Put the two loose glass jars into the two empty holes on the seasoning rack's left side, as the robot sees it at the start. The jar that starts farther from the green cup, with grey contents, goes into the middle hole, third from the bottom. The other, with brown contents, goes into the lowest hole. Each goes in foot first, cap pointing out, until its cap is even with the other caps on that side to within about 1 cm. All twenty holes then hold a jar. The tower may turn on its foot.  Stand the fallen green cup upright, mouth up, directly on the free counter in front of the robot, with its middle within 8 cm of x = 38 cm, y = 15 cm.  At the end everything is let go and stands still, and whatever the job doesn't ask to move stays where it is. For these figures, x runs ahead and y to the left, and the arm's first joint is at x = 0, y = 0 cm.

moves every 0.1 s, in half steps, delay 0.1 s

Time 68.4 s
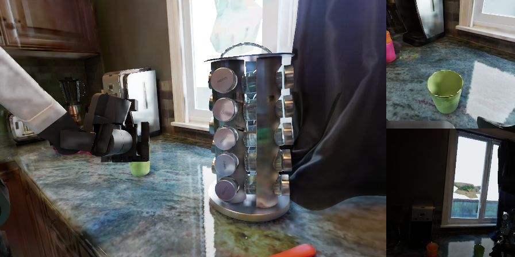C513 R456554394505530595600502494073

hold
hold
hold
hold
hold
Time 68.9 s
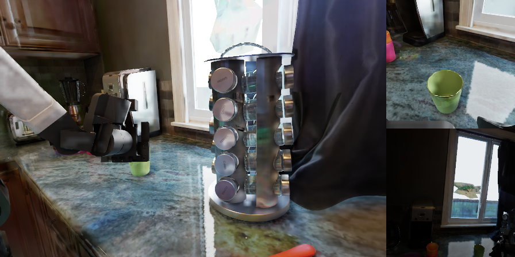C513 R456554394505530595600502494073

done
